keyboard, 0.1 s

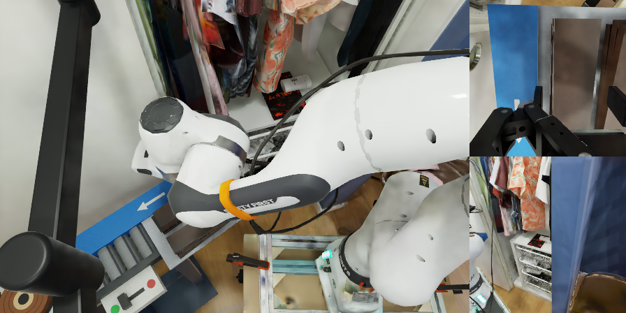R -112 737 273, 0 100 0, 61 0 -80, 68. Camera 968, 0 89 45, 100 0 0

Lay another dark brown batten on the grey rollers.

> f3 x1
